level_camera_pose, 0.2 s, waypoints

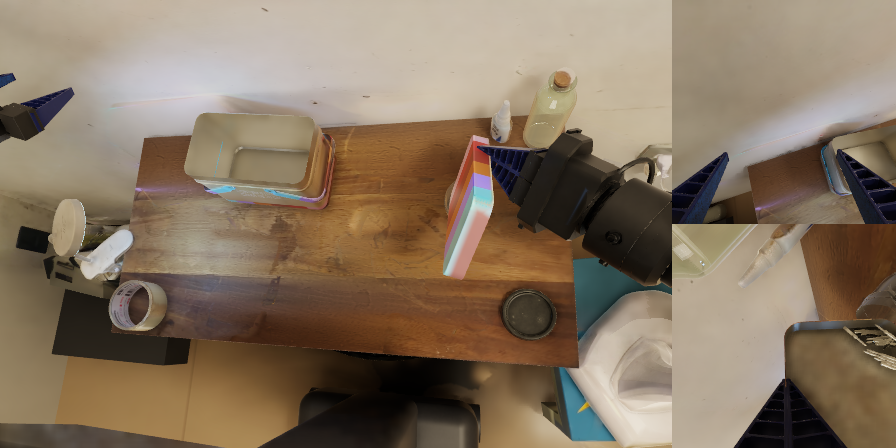R 53 556 235, -64 33 69, -34 69 -64, 2. L -493 389 314, 27 58 76, 94 1 -34, 103. Camera 705, -24 94 26, 97 25 0
R513639309436533569466569436002 L377597328527558576594501466103

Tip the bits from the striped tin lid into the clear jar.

R514640308435530570463568436000
